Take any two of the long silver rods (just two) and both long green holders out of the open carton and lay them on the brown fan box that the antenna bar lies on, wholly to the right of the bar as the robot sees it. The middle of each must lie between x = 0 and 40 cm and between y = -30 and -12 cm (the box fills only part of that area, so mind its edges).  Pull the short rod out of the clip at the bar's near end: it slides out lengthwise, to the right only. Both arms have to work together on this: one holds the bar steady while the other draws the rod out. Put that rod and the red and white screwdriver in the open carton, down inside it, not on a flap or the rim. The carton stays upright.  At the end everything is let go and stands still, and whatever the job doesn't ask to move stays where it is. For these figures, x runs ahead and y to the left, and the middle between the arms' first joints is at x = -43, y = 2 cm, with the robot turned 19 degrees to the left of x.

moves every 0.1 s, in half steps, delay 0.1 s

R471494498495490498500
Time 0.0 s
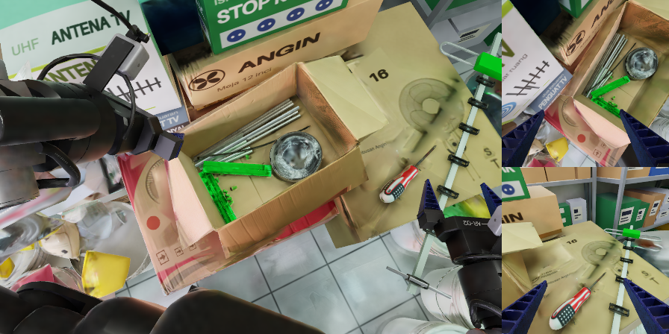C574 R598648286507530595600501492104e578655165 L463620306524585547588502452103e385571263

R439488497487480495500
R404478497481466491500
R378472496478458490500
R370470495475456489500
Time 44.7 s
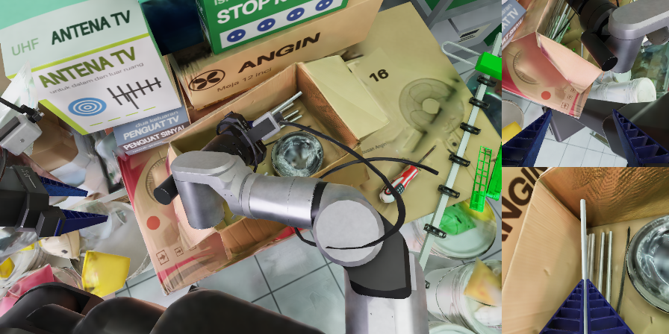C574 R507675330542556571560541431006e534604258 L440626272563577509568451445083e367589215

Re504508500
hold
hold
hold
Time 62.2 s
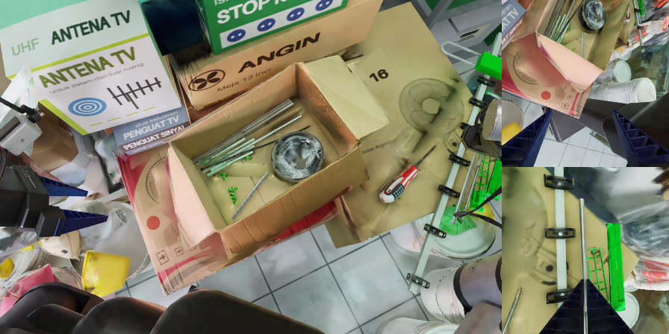C574 R639680311539589522585474454006e581607242 L440626272563577509568451445084e367589215

R498552496498504501496e465534525
R500550496498506501496
R499532494498506501514
R502510495498502501509
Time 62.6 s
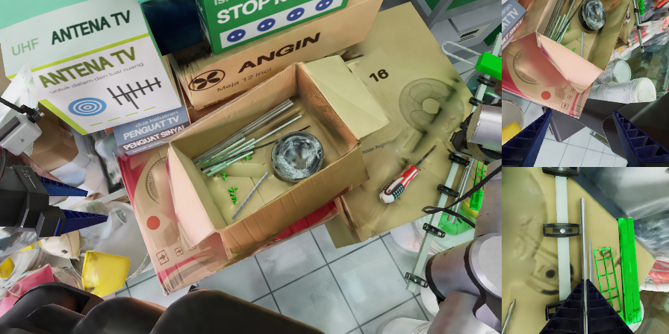C574 R638688311539589521584474453007e576612246 L440626272563577509568451445084e367589215

R504500498500500500506
hold
hold
hold
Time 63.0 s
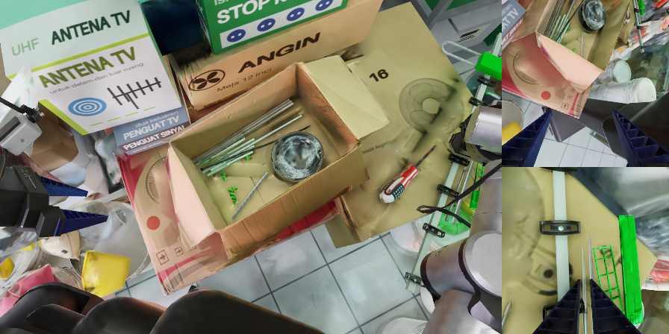C574 R638689311539589521584474453015e575613246 L440626272563577509568451445084e367589215

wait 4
R505500498
R509502496
R510502493
R509504491
R503472488
R499448487
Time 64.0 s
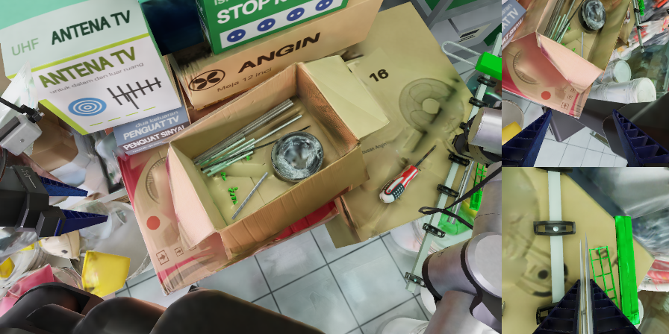C574 R640688310539590521584474453015e577612245 L440626272563577509568451445084e367589215

R495454494e578464439
R467438475497500503500e569456438
R441410467494504511500
R405424475495512522515
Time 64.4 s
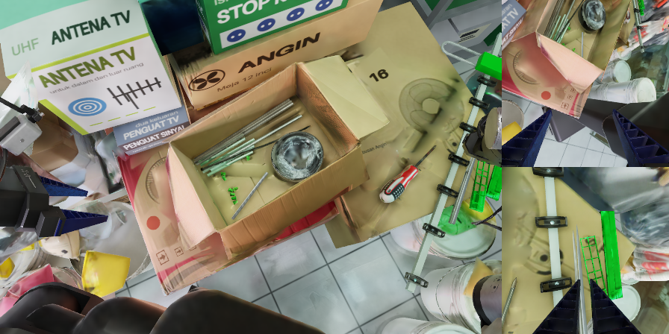C574 R636676305538591518583476450015e588605236 L440626272563577509568451445084e367589215

R378464472492522530515
R366486470489524534520
R368486470489524534512
R366496470487524534518
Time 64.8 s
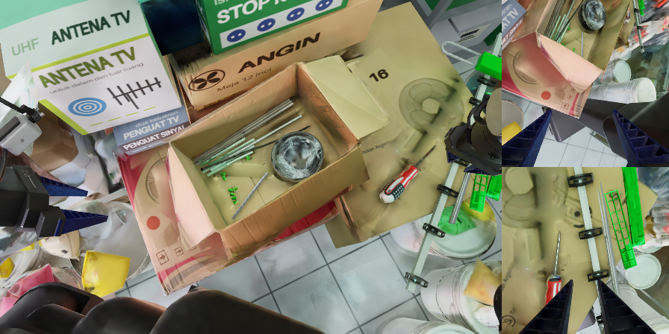C574 R611668299519598507577490437037e590599234 L440626272563577509568451445084e367589215

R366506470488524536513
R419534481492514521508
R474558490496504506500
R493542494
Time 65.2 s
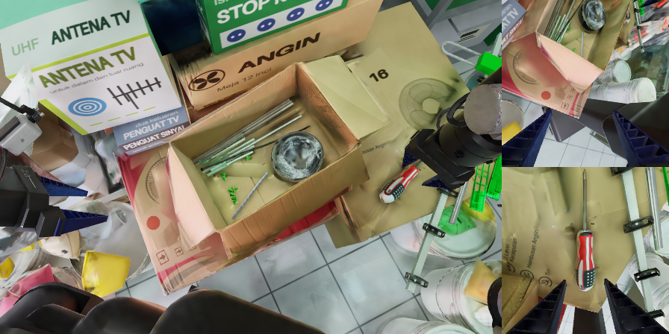C574 R590672295500600500569500427053e589601234 L440626272563577509568451445084e367589215

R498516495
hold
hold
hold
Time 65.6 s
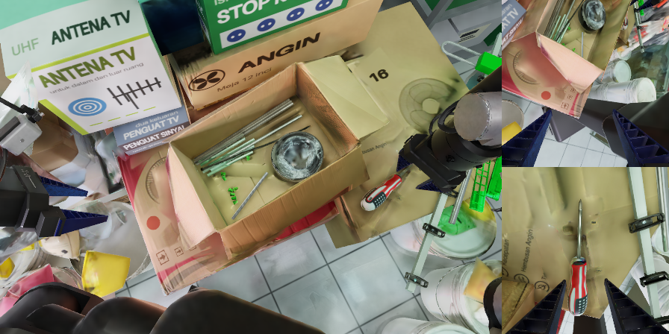C574 R590675294500600499568500427053e590603234 L440626272563577509568451445084e367589215

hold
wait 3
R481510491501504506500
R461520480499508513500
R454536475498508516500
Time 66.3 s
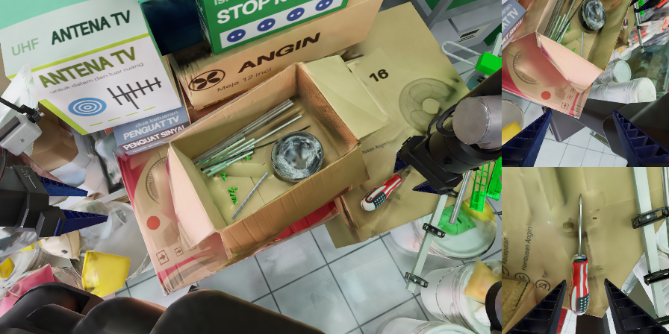C574 R587677293497600500566502425053e591604232 L440626272563577509568451445084e367589215

R454548477500508515500
R471548484500504509500
R487542495
R496522500500500500460
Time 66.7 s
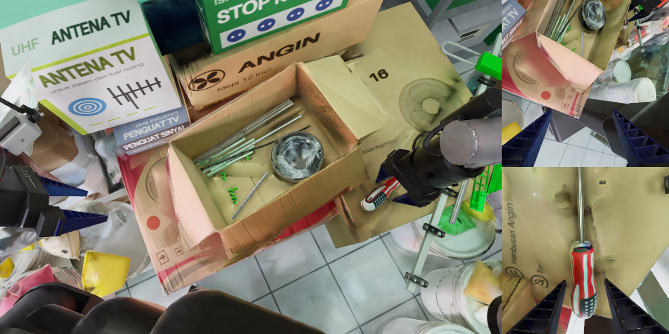C574 R580686289488599500563507422053e594608229 L440626272563577509568451445084e367589215

R499508498498500501460
R500500500500500500461
R500500500500500500468
R500500500500500500468
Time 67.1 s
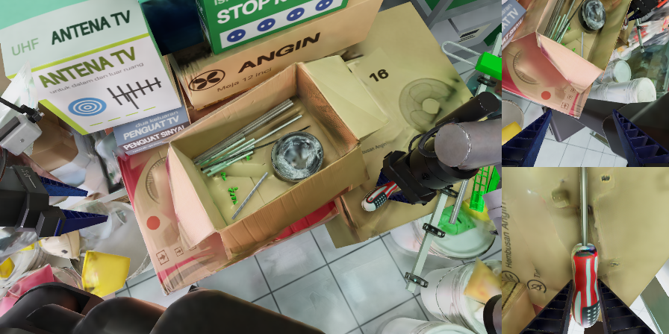C574 R579688289488599500563507422034e593609229 L440626272563577509568451445084e367589215

R500500500500500500468
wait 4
R502466499
R506434499
R512390497
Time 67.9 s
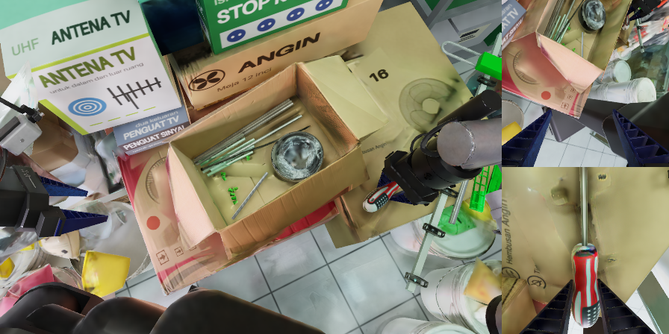C574 R580684288488599499563506422034e594607228 L440626272563577509568451445084e367589215

R514366487
R511358480
R506362473502496499490
R461384500504486498490
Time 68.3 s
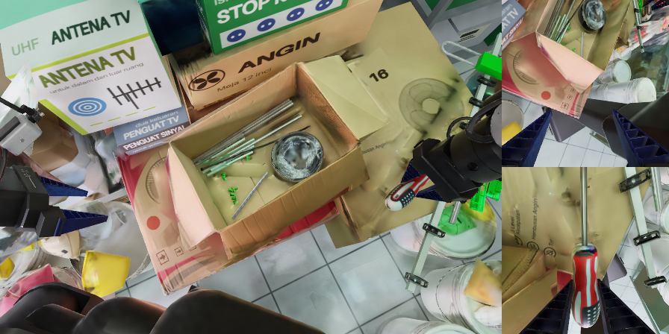C574 R582658284488599499563506422034e594596227 L440626272563577509568451445084e367589215

R416404533507480497490
R386434554507474497490e439454560
R382452564506474495490e425456567
R379470559506474493490
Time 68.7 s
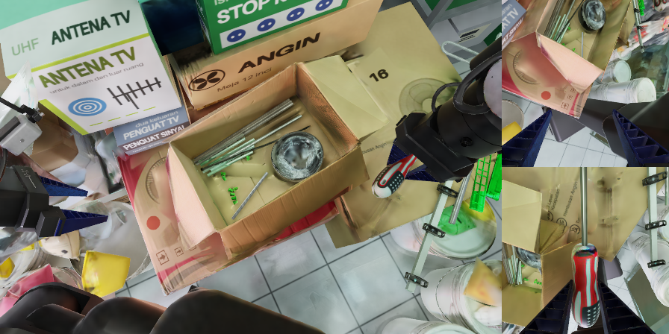C574 R565640291490600501574508433034e586587234 L440626272563577509568451445084e367589215

R373476549506474493490
R369492530505474491490
R362502516504472489490
R364518500502472486490e414480534
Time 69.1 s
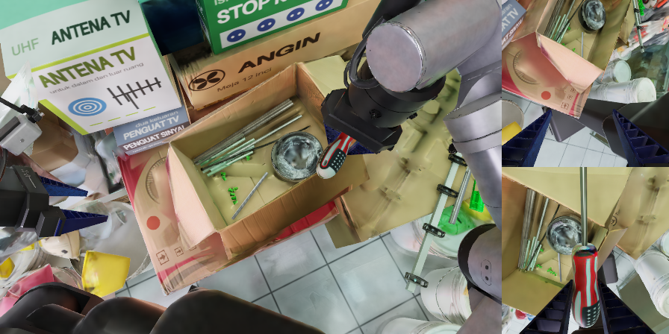C574 R538638300496600503586505449034e569583246 L440626272563577509568451445084e367589215

R363526489502472486490e409482528
R386558485499476487490
R399586486495478489490
R440616488491484491490
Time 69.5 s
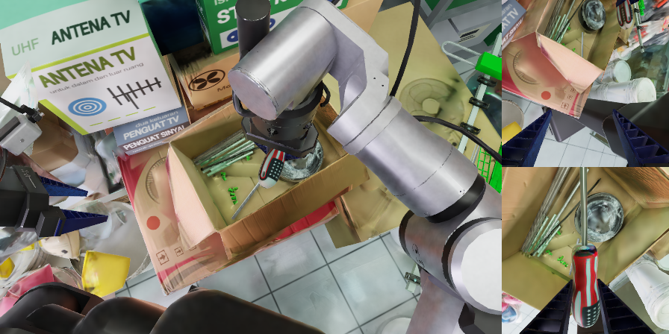C574 R511647298504600503594497466034e552583253 L440626272563577509568451445084e367589215

R466630489491490495490
R487628491489494496490
R486618489490494498490
R493594494493496499490
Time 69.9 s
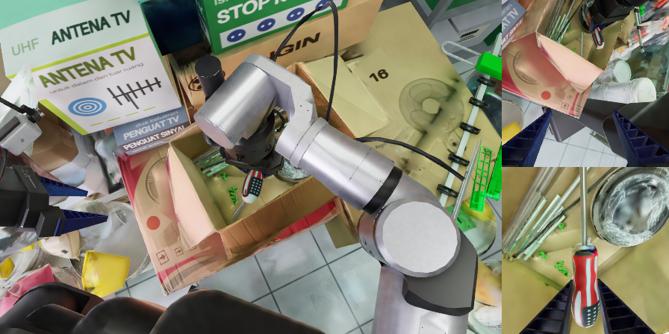C574 R504672296508600497596491474034e544595257 L440626272563577509568451445084e367589215

R495578494495496498490
R497560499
R499548498
R500524500500502500520
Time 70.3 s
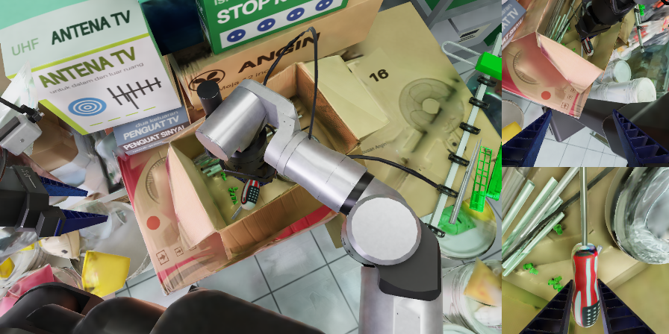C574 R503687295510599495597489477034e540604258 L440626272563577509568451445084e367589215

R499508498498500501520
R498500501500500500516
hold
hold
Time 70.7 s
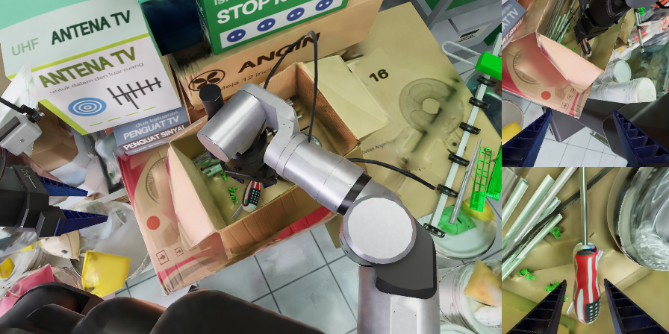C574 R503689295510599494597489476052e540605258 L440626272563577509568451445084e367589215

hold
hold
hold
hold
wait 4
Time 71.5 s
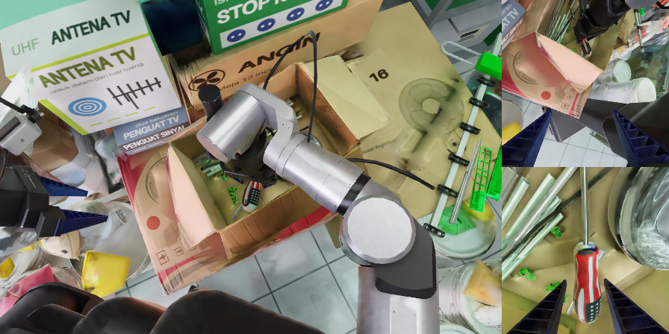C574 R503689295510599494597489476052e540605258 L440626272563577509568451445084e367589215

hold
R502474499
R502446499
R500408504
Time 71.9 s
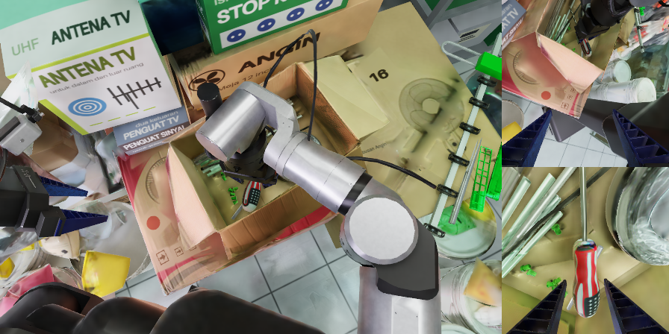C574 R503686295510599494597489476052e540603258 L440626272563577509568451445084e367589215

R499386503
R502374504
R505374502503500501500
R519376498511498504509
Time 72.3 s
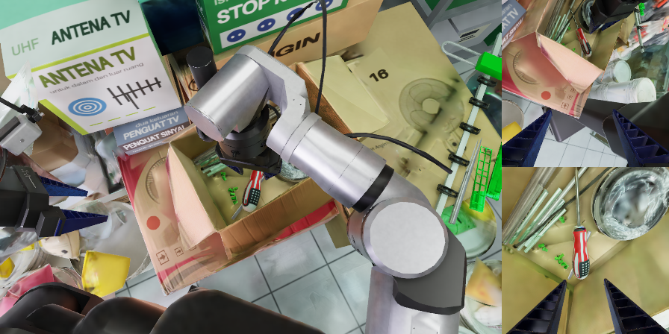C574 R503663294510599494597489476052e542591256 L440626272563577509568451445084e367589215

R532380492518496505509
R555398482528492503522
R572414474535488504518
R564440476530488504517
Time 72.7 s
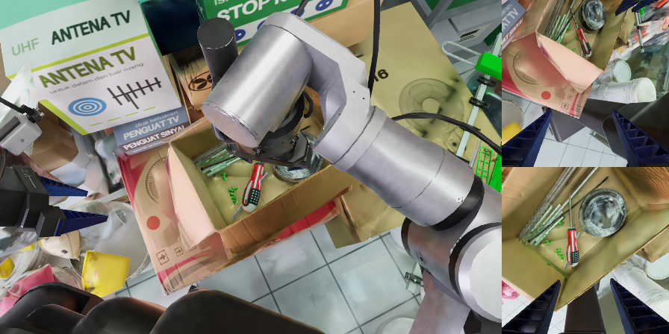C574 R512639292507599510597495478073e555578250 L440626272563577509568451445084e367589215

R544460480521490504509
R519484489510494502505
R505498498
hold
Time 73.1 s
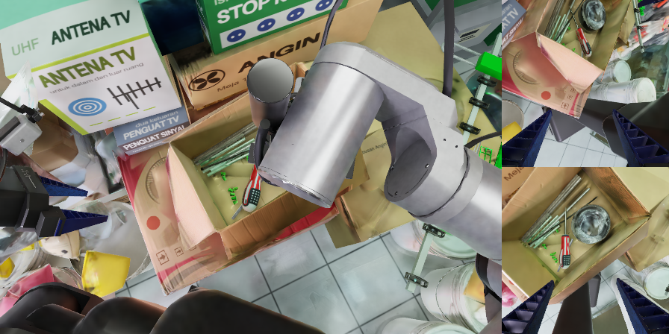C574 R520632289504597523599500483085e569574242 L440626272563577509568451445084e367589215

hold
hold
hold
hold
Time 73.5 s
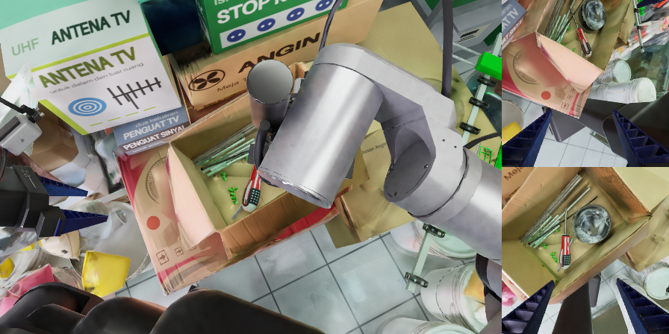C574 R520632289504597523599500483086e569574242 L440626272563577509568451445084e367589215

hold
hold
hold
hold
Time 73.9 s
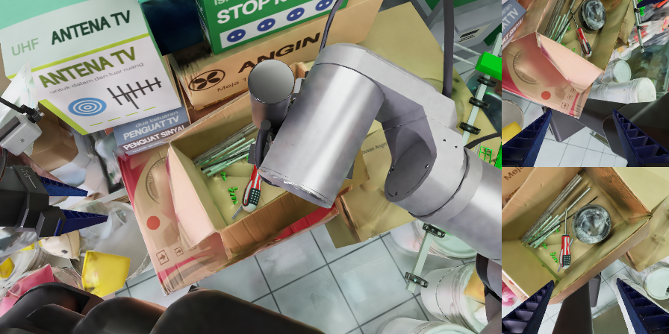C574 R520632289504597523599500483086e569574242 L440626272563577509568451445084e367589215

hold
hold
hold
hold
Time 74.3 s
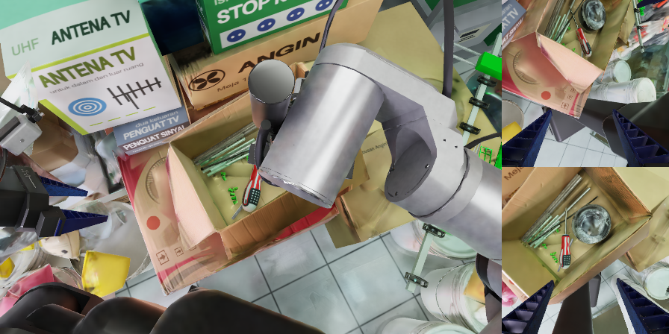C574 R520632289504597523599500483086e569574242 L440626272563577509568451445084e367589215

done
